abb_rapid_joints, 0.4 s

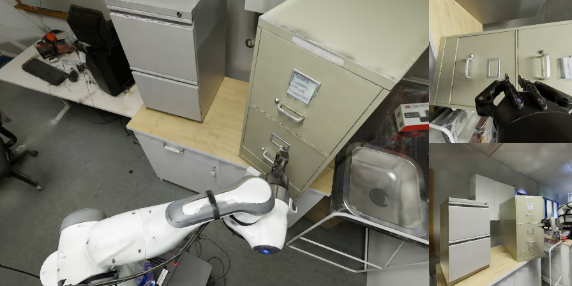R joints -25 -4 -22 -110 88 126 -10, 584 -383 417, 97 14 -18, 19 -4 98, 36. Camera 104 -367 1109, 49 25 -83, 43 -90 -1
MoveAbsJ [-25.4,-3.5,-22.0,-110.4,87.5,126.5,-9.9], vmax, fine, tool0;
g_MoveTo 35.6;

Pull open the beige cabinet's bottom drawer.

MoveAbsJ [-26.2,0.1,-23.1,-113.0,89.9,119.1,-14.4], vmax, fine, tool0;
g_MoveTo 35.9;
